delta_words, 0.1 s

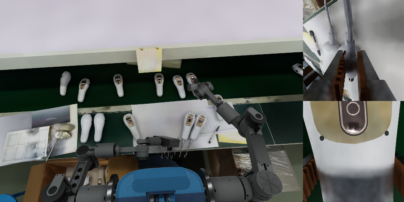R 294 1083 671, -7 85 52, 99 1 12, 51. L 138 1071 262, 70 69 17, -70 63 34, 9. Camera 1124, -2 89 46, 100 2 0

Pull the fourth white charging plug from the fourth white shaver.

R down 3 tipaway 0 close 41 L right 1 down 5 tipleft 1 close 9
